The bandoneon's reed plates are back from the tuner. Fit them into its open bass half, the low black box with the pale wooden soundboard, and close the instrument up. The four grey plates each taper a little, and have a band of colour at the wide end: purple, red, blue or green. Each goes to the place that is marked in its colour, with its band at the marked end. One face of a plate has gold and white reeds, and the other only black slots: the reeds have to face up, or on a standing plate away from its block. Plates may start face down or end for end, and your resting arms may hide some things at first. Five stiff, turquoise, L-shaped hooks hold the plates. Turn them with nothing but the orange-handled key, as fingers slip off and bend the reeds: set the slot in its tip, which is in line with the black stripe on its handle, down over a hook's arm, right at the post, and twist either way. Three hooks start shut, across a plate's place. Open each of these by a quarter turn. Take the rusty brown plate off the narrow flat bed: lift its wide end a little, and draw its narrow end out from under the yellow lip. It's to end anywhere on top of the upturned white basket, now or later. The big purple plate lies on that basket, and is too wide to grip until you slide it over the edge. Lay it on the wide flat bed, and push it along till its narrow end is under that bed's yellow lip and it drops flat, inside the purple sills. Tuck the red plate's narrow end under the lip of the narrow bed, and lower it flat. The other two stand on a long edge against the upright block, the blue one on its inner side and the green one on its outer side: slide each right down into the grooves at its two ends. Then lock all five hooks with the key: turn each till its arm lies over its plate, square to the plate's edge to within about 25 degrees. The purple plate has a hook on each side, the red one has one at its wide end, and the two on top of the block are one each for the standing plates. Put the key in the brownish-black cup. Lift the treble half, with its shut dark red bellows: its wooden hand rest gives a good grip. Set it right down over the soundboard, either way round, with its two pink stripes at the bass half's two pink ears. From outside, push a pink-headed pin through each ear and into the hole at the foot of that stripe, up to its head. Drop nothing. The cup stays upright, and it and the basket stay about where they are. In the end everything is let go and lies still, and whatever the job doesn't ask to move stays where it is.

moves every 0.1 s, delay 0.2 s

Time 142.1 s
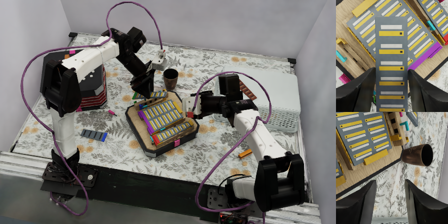C555 R516696400420547536489429569032 L487703409566568469478478405036

R476496479506484507500 L510483467495506489490
R483495484505488506500 L510482477497505490490
R488495487504491505500 L510482483498504491490
R492497489503493504500 L509483488499503493490
R493498490502494503500 L508484489499503493490
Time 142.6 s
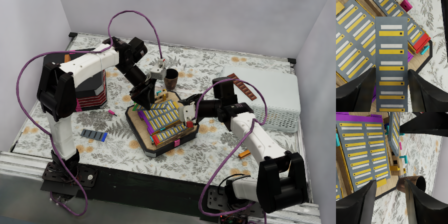C555 R510695395413541527483424563032 L488703400568562461472472408036

R494499490501495503500 L507484489500503494490
R494499490501495503500 L507485489500503494490
R494500491501496503500 L506486491500502495490
R496499494500497502500 L505488494500501496490
R497499497 L502494498
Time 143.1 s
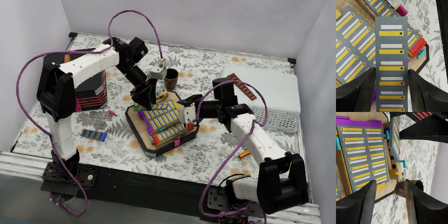C555 R509694394411539525483423562032 L489701398569560459469473409036

hold
hold
hold
hold
hold
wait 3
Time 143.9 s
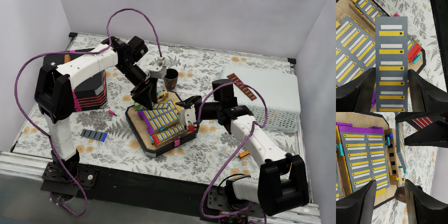C555 R508694392410538523483423561032 L490699397570558459468474409036

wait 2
R500498503506498498500
R499497504512496496500
R497494506521492494500
R496492508527489492500
R494494509524491492500
R492497510519493494500
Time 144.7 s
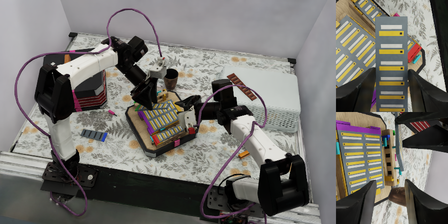C555 R507693393410538522477417550032 L490699397570558459468474409036

R487501510512497496500
R483504512508499497500
R484505512506501498500
R486507512504502499500
R493505512503504499500
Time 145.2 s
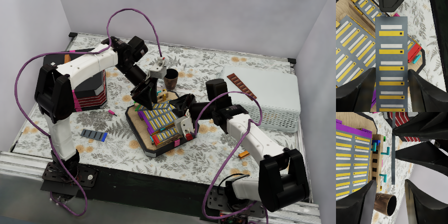C555 R500694394410539519470412536032 L490699397570558459468474409036

R496505510502504499500
R500506507501504499500
R502507506500503499500
R503507505
R503508504
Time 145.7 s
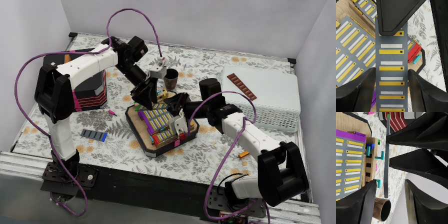C555 R498693396410537522471410533032 L490699397570558459468474409036

R503508503
R503508503
R503507503
R503507502
R502505501
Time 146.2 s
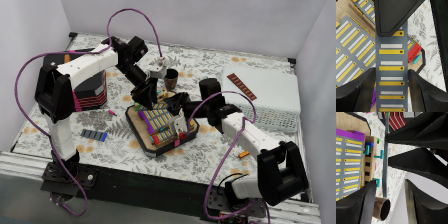C555 R498694396410538522471411534032 L490699397570558459468473409036

R502502501
hold
hold
hold
R500499500500500500467
R500499500500500500467
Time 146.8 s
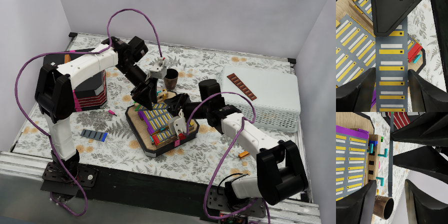C555 R498695396411539523470411535032 L490699397570558459469473409036

R500499500500500500480
hold
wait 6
L500499500500500500515
L500499500500500499515
L500499500500500499515
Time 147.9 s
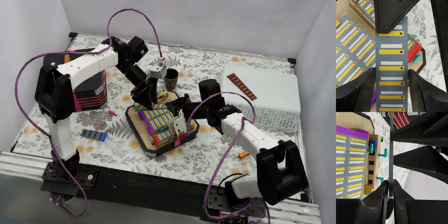C555 R498695396411539523470411535004 L490699398570559459469473409037

hold
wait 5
L495495503
L489491507
R500499500 L482485516502499501500
R501499501498501501496 L477482523504497502500
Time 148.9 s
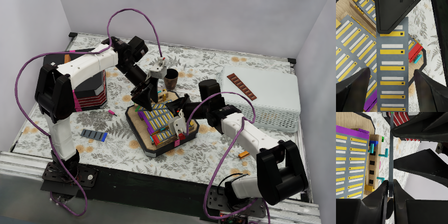C555 R499696396411539523470411535004 L490698398570559459468474409051

R506500502486506505496 L487485528512493503491
R511501502473511509496 L499490528518489505491
R519497509464518514496 L509488520522487504484
R523492513459521517496 L516478513525486501490
R522487516460521519496 L516471505523486497490
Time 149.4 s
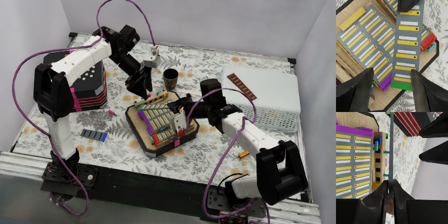C555 R502696398412539525478417552004 L487694409572564473477485404040

R520483516462520519496 L516470505520486495500
R513482513467517518496 L512476505515487495500
R509481510471515517496 L509482503511489496500
R505482508478511514496 L507488502509491497500
R503482508483508512496 L506489503508492497500
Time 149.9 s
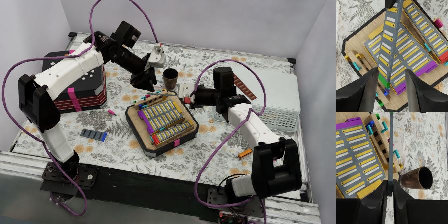C555 R511690407413535536511444582004 L492684408577563495488507401030

R502486506488505509496 L504491504506494497500
R501489504491503507496 L502493505505495498500
R500493501494501505496 L501496504504496499500
R499496499496500504496 L500498503504497500500
R498497499498499503496 L499498502503498500500
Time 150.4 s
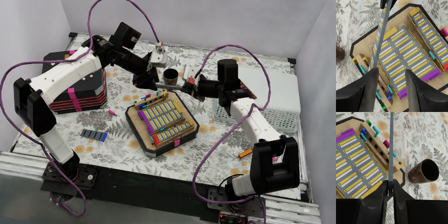C555 R512686409414533539524458588004 L494682408579561501493511401030

R498497499499499502496 L499498502503498500500
R499497499 L500497501503498499500
R499497500 L500497501
R499497500 L500498500
R499497500 L501499501
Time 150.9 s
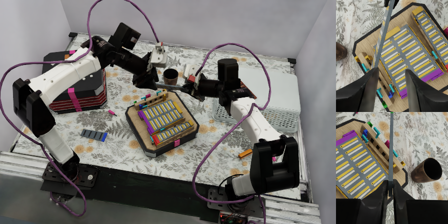C555 R512686409414532539525460588004 L493681408579561504495514401030

R499497501
R500497501
R500498501
hold
hold
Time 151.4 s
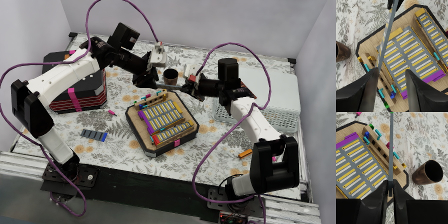C555 R512685409413532538524461589004 L494681408579561505495515401030

hold
L501501501504504501500
L502501503509508501500
L504501506517514501500
L505501508523519501500
L508503508521517501500
L510506507516513501500
L515511505510508501500
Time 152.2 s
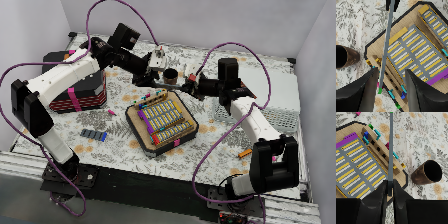C555 R512685409413531538525460588004 L495680410580560505482531407030

L518517505505504501500
L519520505503502501500
L517519506
L513513507
L510508507
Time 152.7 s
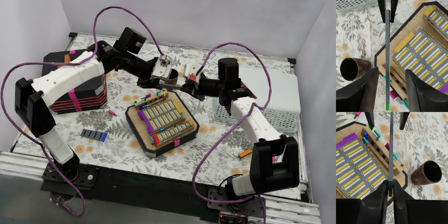C555 R512685409413531538525460588004 L500685409580560504476537410030

L506506506
L504506505
L503507504
L503507503
L502508503
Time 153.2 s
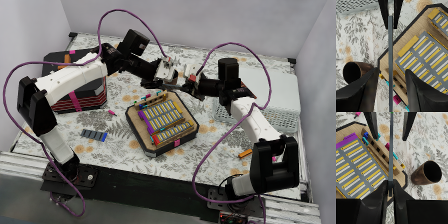C555 R512685409413531538525460588004 L501685410580559505477539411030

L502507503
L501504502
hold
hold
hold
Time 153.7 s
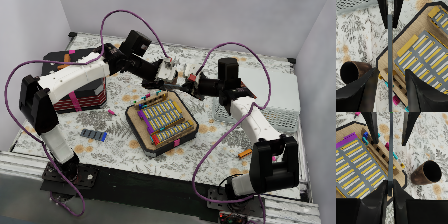C555 R512685409413531538525460588004 L502687411579561504476537410030

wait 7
L500498500500500500469
L500498500500500500469
L500499500500500500480
hold
hold
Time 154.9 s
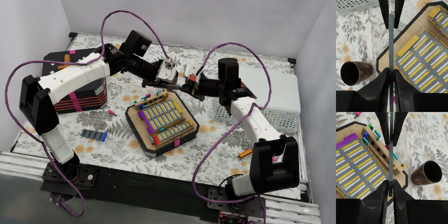C555 R512685409413531538524460588004 L502687411579561505477538410004

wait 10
R501501500500500500515
R500501500500500500515
R500500500500500500513
hold
hold
hold
